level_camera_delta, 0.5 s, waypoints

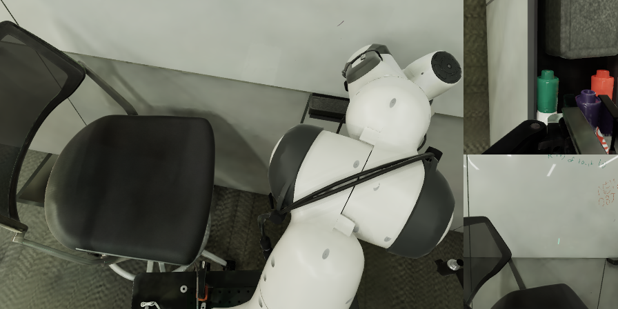R 403 850 582, -6 94 34, 19 -32 93, 17. Camera 992, 1 89 46, 100 -1 0

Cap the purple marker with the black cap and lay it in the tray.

R505504504502501498483
